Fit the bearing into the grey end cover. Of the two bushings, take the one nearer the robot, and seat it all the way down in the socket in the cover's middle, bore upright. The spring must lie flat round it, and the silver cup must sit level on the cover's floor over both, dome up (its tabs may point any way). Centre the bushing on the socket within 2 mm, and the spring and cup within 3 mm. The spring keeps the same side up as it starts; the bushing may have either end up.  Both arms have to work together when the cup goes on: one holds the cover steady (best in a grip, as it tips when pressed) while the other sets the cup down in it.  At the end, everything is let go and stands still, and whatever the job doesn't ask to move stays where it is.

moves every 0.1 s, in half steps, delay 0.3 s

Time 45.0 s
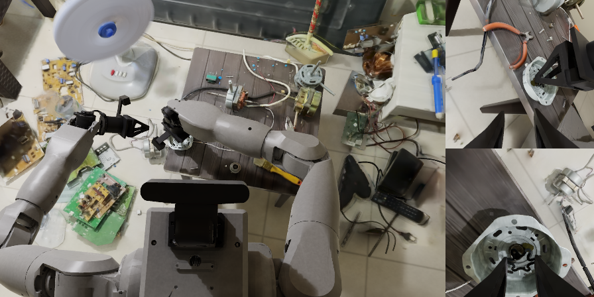C570 R457844390499600499432500573028e553770341 L429832396582554516553437443030e352782285

hold
hold
R506500501
R507500500
R507500500
R508500502
R506500501
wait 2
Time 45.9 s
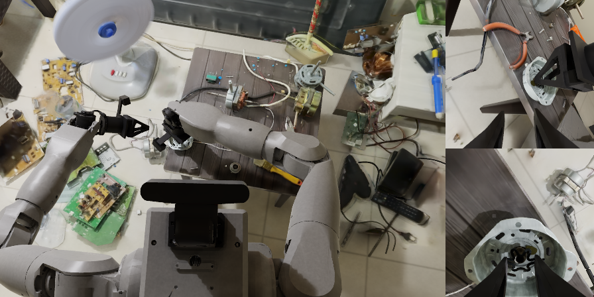C570 R458845389499600499432500573028e553771341 L429832396582554516553437443030e352782285

hold
R503504501
R501506502
R500510500
R501510497
R501512497
R500510500
R500508500
R500504500
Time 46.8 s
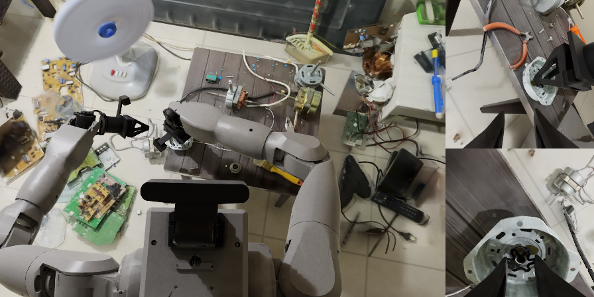C570 R459846389499600499432500573028e554771340 L429832396582554516553437443030e352782285

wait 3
R499504498
R500506500
R500504500500500500514
R500502500500500500513 Le492490506
R500500500500500500509 Le492490506
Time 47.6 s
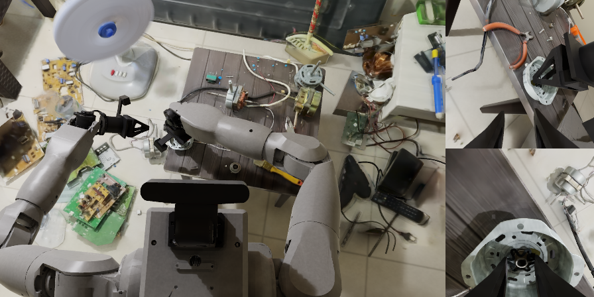C570 R459847389499600499432500573028e554771340 L429832396582554516553437443030e352782285

L497498502
L496496505
hold
R500496500
R502490499
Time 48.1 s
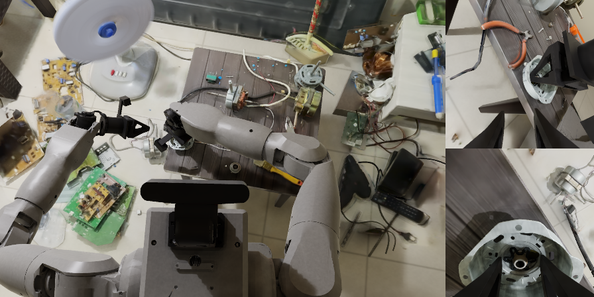C570 R459847390499600499432500573039e554772340 L429832395583554516553436444030e351781285

R500468500500500500505
R498448501500500500505 Le487482509
R519444489498512508515 Le485478510
R546450483497526517513 L496496501
R552474488496522512507 L495492506
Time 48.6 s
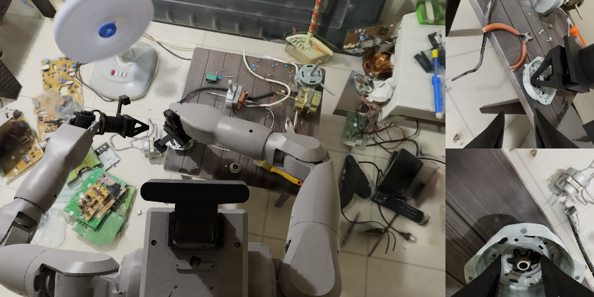C570 R459846388500600498431501573042e555771340 L429832395583554516553437443030e351781286

R563494483494522509500 L527496501499498498500
R564500466492526513500 L557496497497494499500e506502508
R539494461494518512500 L551494494e501496509
R550494470495520511500 L562494491
R561490475496526515500 L559502501
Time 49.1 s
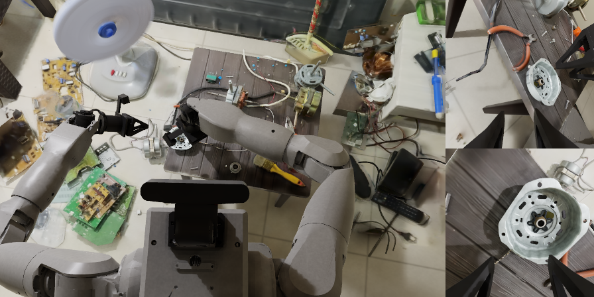C570 R469837386490599497445497583055e569771336 L429831397581556519556438445030e350779287

R545484476496518515500 L547504504
R559496476495520511500 L538512498e508498519
R564498470494526512500 L524522500e501492519
R543498460491518511500e550522439 L511516502
R554504465492520510500e551522430 L504512509
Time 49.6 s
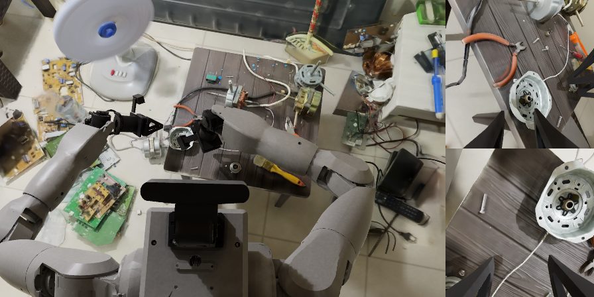C570 R480834379477597497461494592055e584775324 L443831396582554519555437445030e353782289

R561500472496526515500 L512514506
R546498468496520512500 L511514502e499492513
R559506462491520508500 L514514500e497490514
R562502467492526513500 L510512500
R544492472495518513500 L507506503
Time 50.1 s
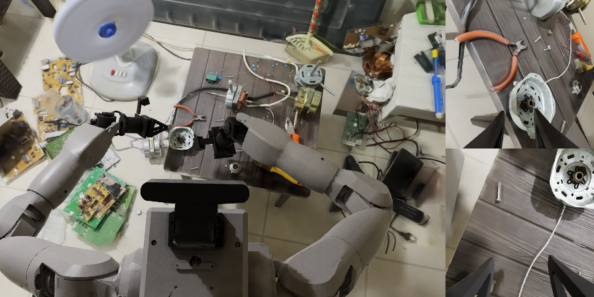C570 R490833372465594498479494598055e596778309 L445835397582555519555437445030e354782292

R554510465492520510500 L504506502
R552512466494524512500 L504508499
R542508469494520512500 L502506499e492486510
R525526473493508505500 L502504499e491482511
R508532494
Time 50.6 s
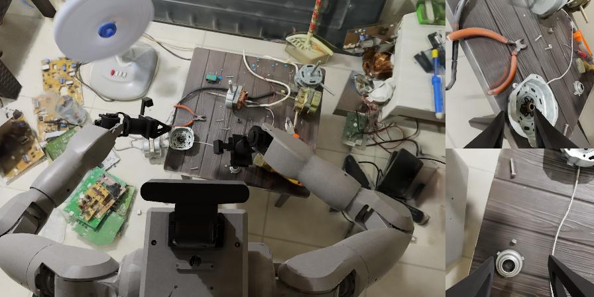C570 R503833366455590501498497600055e607779294 L448837397582554518554437445030e355781293

R497520502 L497498502
R493512505
R495514503
R498516504
R497510502 Le491486508
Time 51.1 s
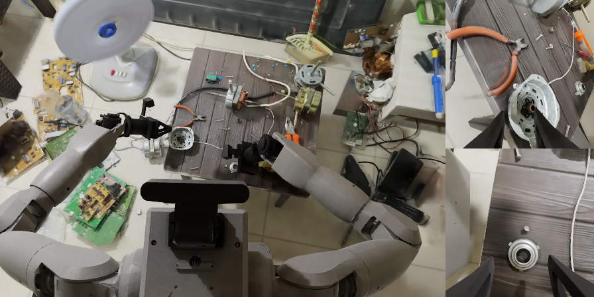C570 R507839362453588501504501600055e611780286 L448838397582554518554437445030e354780295

R497508502 L501504497e491486508
R497510502
R497510502 L499494506
R498508501
R497506502 L502504496
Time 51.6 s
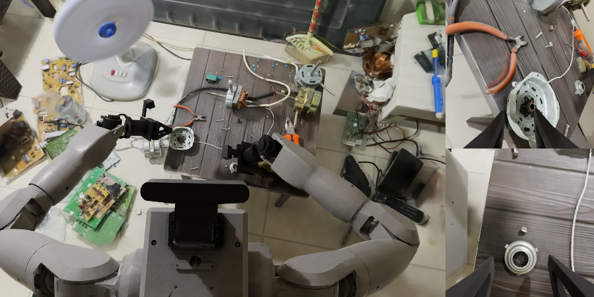C570 R507841363452588502504501600055e610780286 L449839396582554518554436446030e353778296

R498502504
hold
R497498502
hold
hold
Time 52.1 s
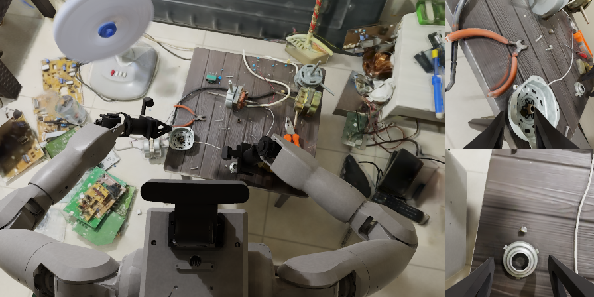C570 R507843363452588502504501600055e609781286 L448838397582554518554436445030e353778296

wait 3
L503504501
R499500498 L507510503
R497502499 L511512502
L508508502
R499504498 L513508501
R500508500 L513510501
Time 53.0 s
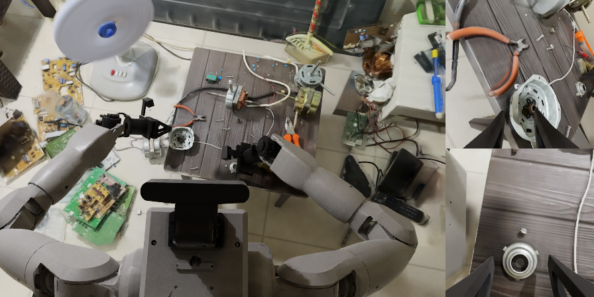C570 R507843363452588502504500600055e609781286 L448839397582554519555437445030e353778296

R502510499 L511510502
R502512499 L513512501
R501510497 L512512504e505498511
R499510498 L511510502e504496512
R499510498 L508506504
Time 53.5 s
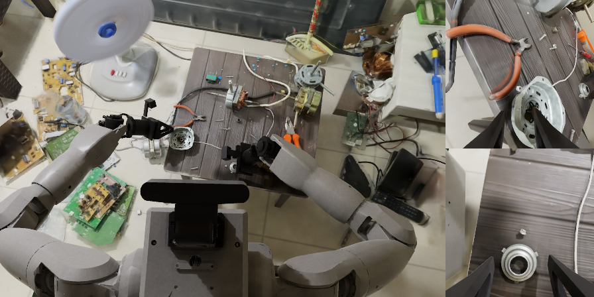C570 R507844363452588502504500600055e609782286 L450841398582554519555436445030e355779297

R500510500 L506502508
R502510499 L506502505
R502510499 L507500503
R501510497 L506498501
R499508498
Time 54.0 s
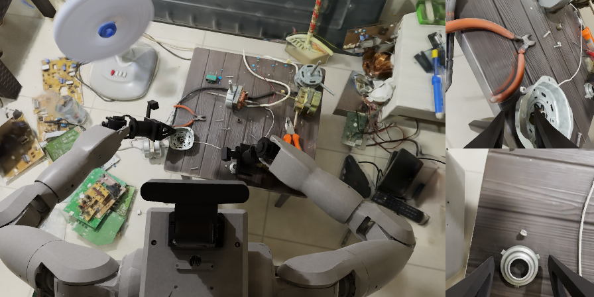C570 R507846363452588502504500600055e608782286 L452844398582555518555437445030e356779298

R499508498
R500508500
R502508499
R501508497
R501510497
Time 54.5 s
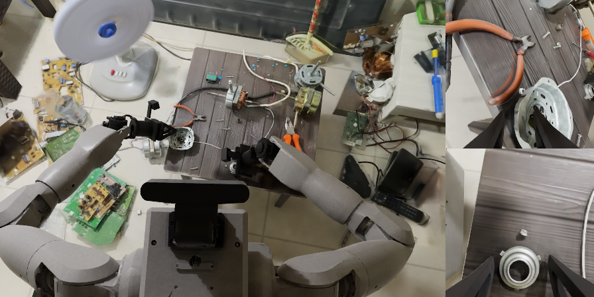C570 R507848363452588502504500600055e608783285 L452844398582555518555437445030e356780299

R500500500
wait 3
R500502500500500500495 L500500500500500500495
R500502500500500500495 L500500500500500500495
R500502500500500500491 L500500500500500500491
R500500500500500500491 L500500500500500500491
R501500502500500500491 L500500500500500500491
R502500503502500499491 L500500500500500500492
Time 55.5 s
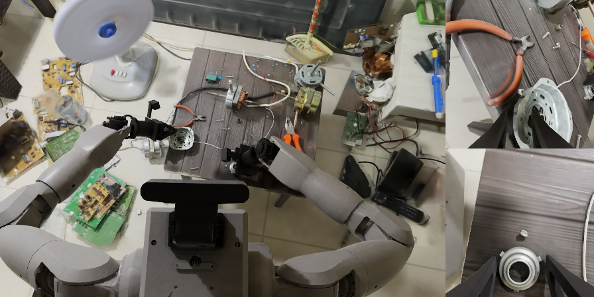C570 R506848363452588502504500600049e608783285 L452844398582555518554437445024e356780299

R501500502502500499491 L500500500500500500493
R501502502500500500495 L500500500500500500495
R501502502500500500495 L500500500500500500495
R501502502500500500495 L500500500500500500495
R501502502500500500506 L500500500500500500506
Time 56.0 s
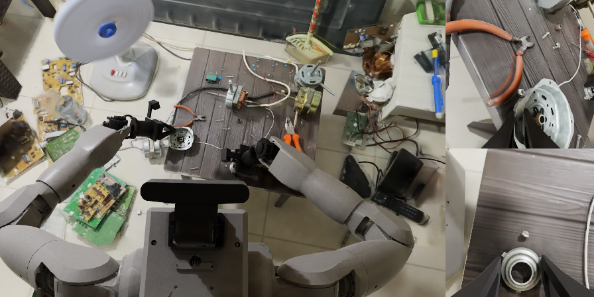C570 R506848363452587501504501600041e608783285 L453844398582555518554437445010e356780299

hold
hold
hold
R502484499 L500500500499500503500
R503466501
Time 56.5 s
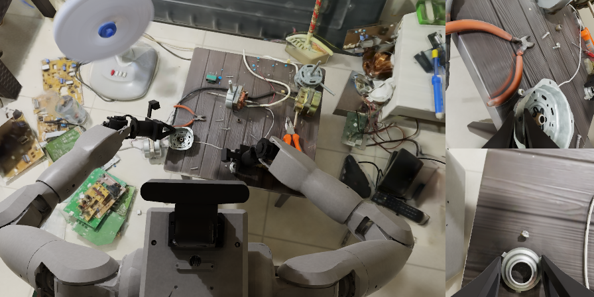C570 R506848363452587501504501600041e607783286 L453844398582555518554437445010e356780299

R479452512 L499500503499500506500
R455448519 L500498500500500507500
R449448528 L501498502500500507500
R434456531
R432466532 L502498499501500504500
R434472531
R431474531 Le494486509
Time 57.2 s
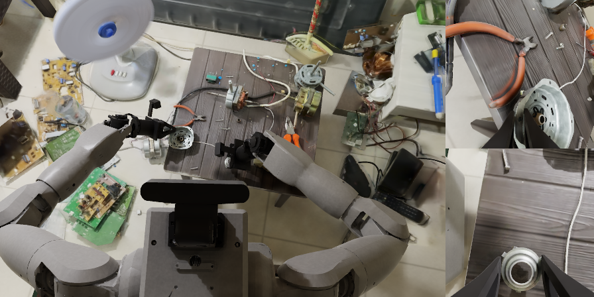C570 R500841366453588502505500600041e604784291 L453844398580558519557439446010e356779299

R430476532499500503500 Le492486510
R433478534
R431478531 L495496503
R430480532
R434480531
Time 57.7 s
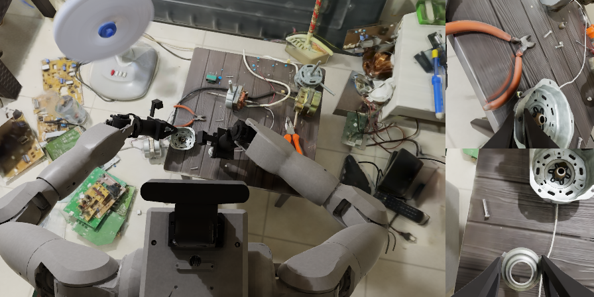C570 R485837375452588503505500600041e593787302 L454844398579559518558440445010e356778301

R430478532 L503502498
R431482533 L503502498
R434484531
R432486528 Le496490508
R439490525 Le496488508
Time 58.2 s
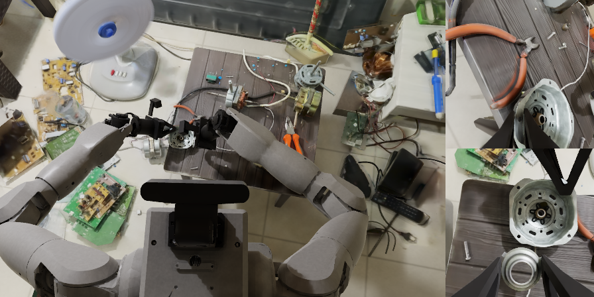C570 R471835383452588503506499600041e580790311 L452844399578560519559440445010e355778301

R453492520
R473506507e468510503 L497498502
R490518500e482514491
R497520492
R499520491
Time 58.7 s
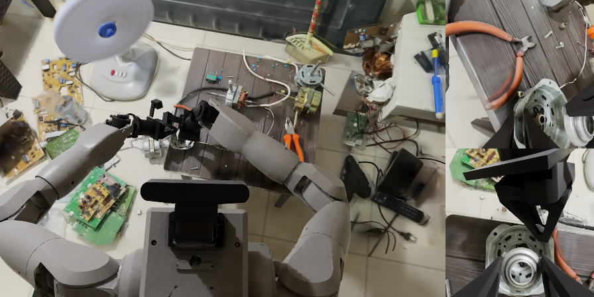C570 R457834390452588504505499600041e567790318 L454844398579559518558440445010e355777302

R498516494
R499514496
R499508496
R499506496
R497508495
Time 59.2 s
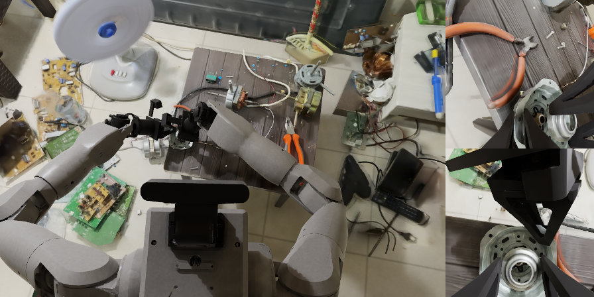C570 R457839391452588503505499600041e565792318 L453844398578559519559440445010e355776302

R497508495 Le496490508
R497506495 Le497490509
R497502495
R497500495
R497496495
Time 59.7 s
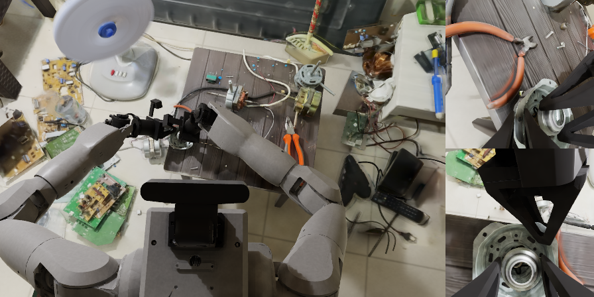C570 R458841391452588503506499600041e564793317 L453844398579559518558440445010e354776302

R495496493
R497494495
R497496495
R498498497
hold
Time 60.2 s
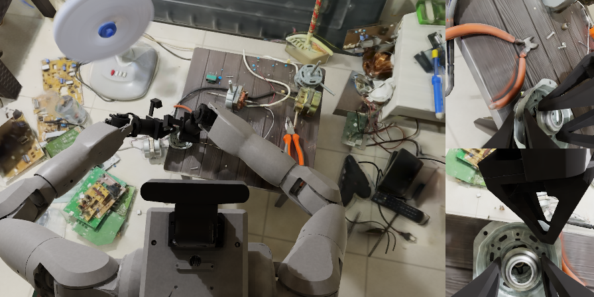C570 R458842391452588503506499600041e564793317 L453844399578560519559441445010e354775303

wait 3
R495502496
R493504493
R494506495
R498508497
R500510500
R500510500
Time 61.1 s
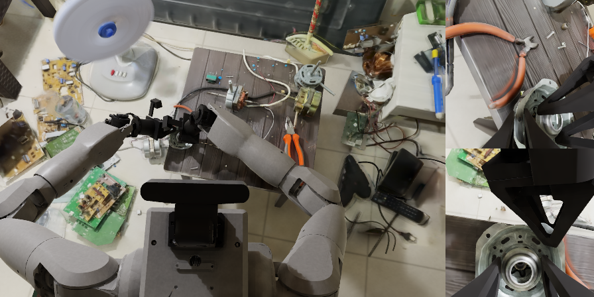C570 R457843390452588503505500600041e564793316 L453844399578560519559440445010e354775303

R501512502
R501512502
R501508502
hold
hold
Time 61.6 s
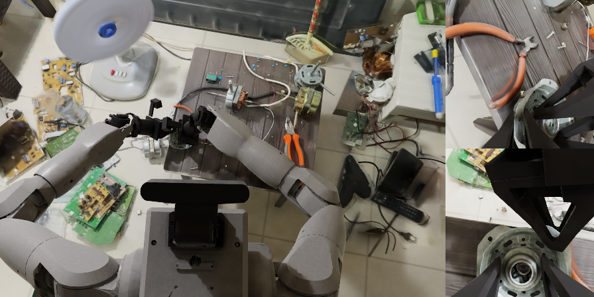C570 R456844390451587502505500600041e563794316 L453844399578560519559440445010e354775303

hold
R501504502
R502504503
R502506503
R501508502
R501506502
hold
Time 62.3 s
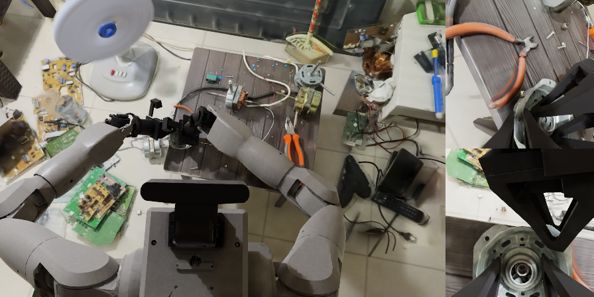C570 R457845390451587502505500600041e563794316 L453844399578560519559440445010e354775303

hold
hold
hold
R500500500500502500514
R500500500500502500509
hold
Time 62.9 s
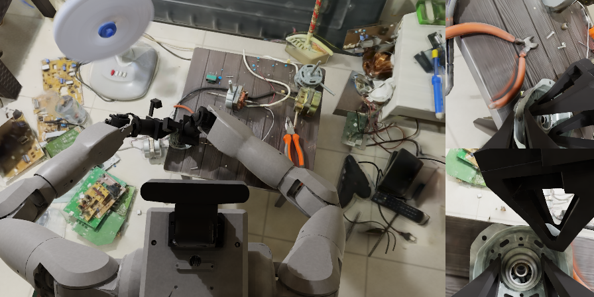C570 R457846390451587502505500600041e563794315 L453844399578560519559440445010e354775303

hold
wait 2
R502494499
R500488500
R500468500
R501450502
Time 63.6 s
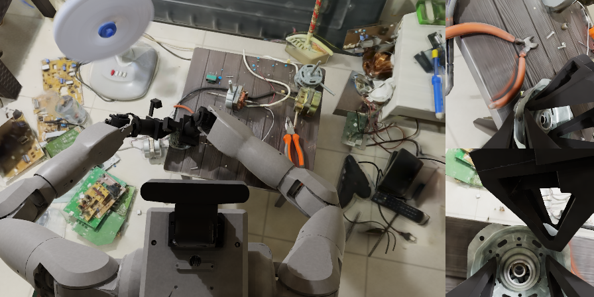C570 R457846391451587503506499600050e563794315 L453844399578560519559440445010e354775303

R514438503502498499510 L500500500498500501520
R531438506502498499511 L500500500498500501520
R548442510502500499507 L494488499500500500514
R558452511 L488480496
R541474506 L488486496
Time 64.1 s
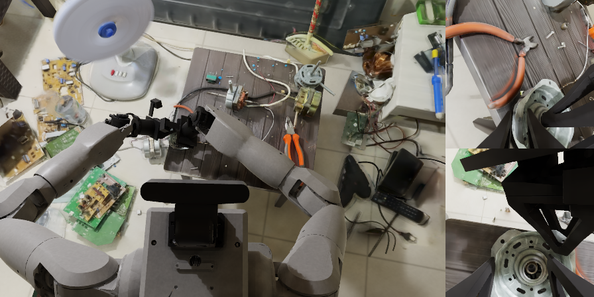C570 R456839387452588501504501600056e565793316 L453844399578559519559440445022e354775302

R529484504 L478480496
R524484503 L478468496
R522482500e516498491 L475464495
R513486501e507502493 L476470500
R509494506 L480478499
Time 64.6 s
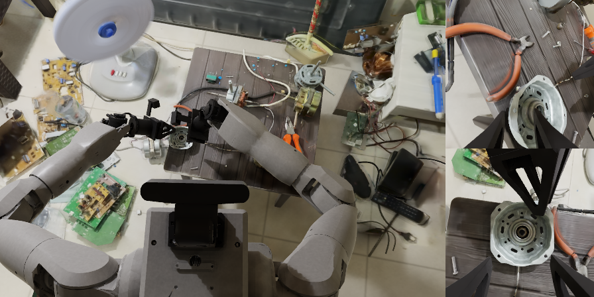C570 R466831389452588502505500600060e573789316 L451840397579559518558440445029e352773301

R506500505 L486484497
R507500503 L489486498
R506500501 L489486498e488480504
R504500502 L490484500e488480504
L488480504
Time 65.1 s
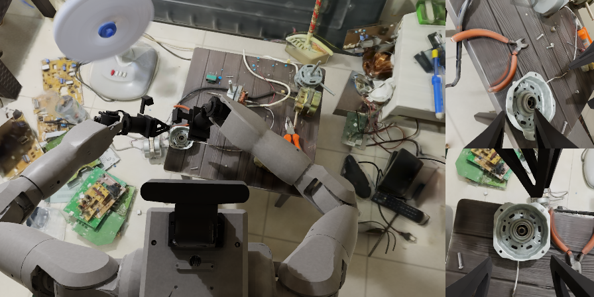C570 R467827389451587502504500600060e574789316 L447834396578559519558440445029e347769300

L491484504
L494494499
hold
hold
hold
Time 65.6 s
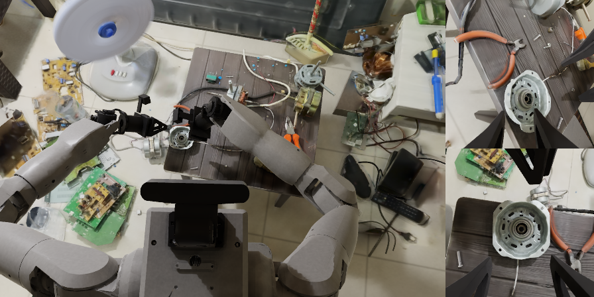C570 R467828389451587502505500600060e574789316 L445831396578559518558440445029e345766299

hold
hold
hold
hold
hold
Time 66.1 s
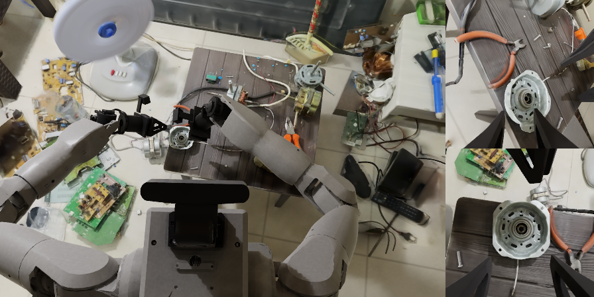C570 R467828389451587502505500600060e574789316 L445831396578559519558440445029e345765299

hold
hold
hold
hold
hold
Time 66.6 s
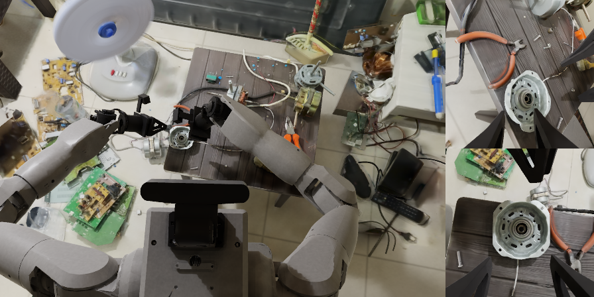C570 R467828389451587502505500600060e574789316 L445831396578559519559440445029e345765299

hold
hold
hold
hold
hold
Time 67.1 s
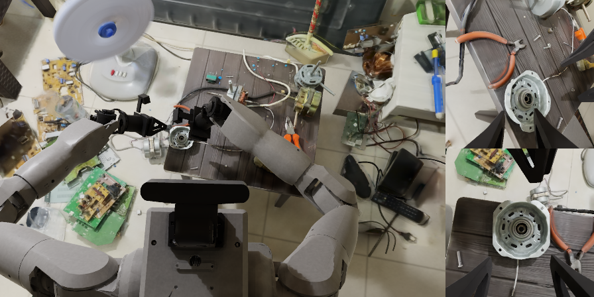C570 R467828389451587502505500600060e574789316 L445831396578559519559440445029e345765299

done
